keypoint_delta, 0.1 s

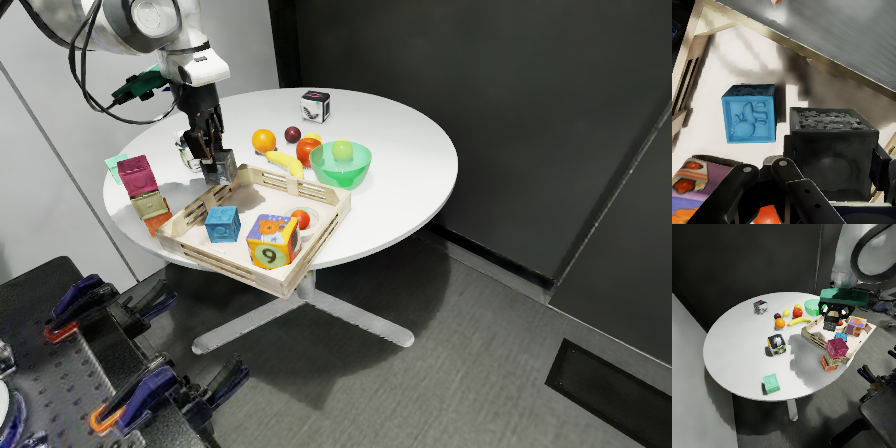R -248 346 596, 0 100 -1, 2 1 100, 48. Camera 487, -1 66 76, 100 2 0

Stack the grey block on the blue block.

R511510437499500541494499460
